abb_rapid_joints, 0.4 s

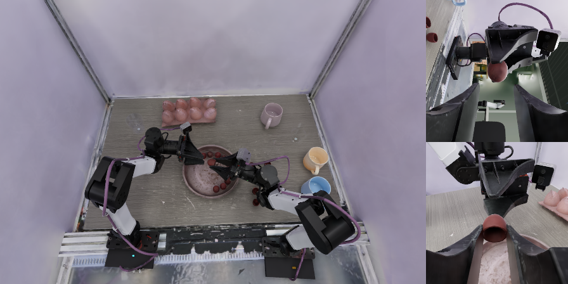R joints 33 85 25 73 -39 7, 257 -6 223, 30 94 18, 95 -30 0, 30. L joints -16 102 45 59 77 -92, 280 49 218, -4 -100 0, 1 0 100, 46. Camera -105 -13 1002, 50 2 -86, 5 -100 0
T_ROB_R: MoveAbsJ [32.9,85.1,24.7,73.2,-38.6,7.3], vmax, fine, tool0;
T_ROB_R: g_MoveTo 29.9;
T_ROB_L: MoveAbsJ [-15.9,102.4,44.9,59.4,77.3,-92.0], vmax, fine, tool0;
T_ROB_L: g_MoveTo 45.7;

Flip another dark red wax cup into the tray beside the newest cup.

T_ROB_R: MoveAbsJ [32.8,85.2,24.6,73.4,-38.2,7.2], vmax, fine, tool0;
T_ROB_R: g_MoveTo 22.7;
T_ROB_L: g_MoveTo 45.3;
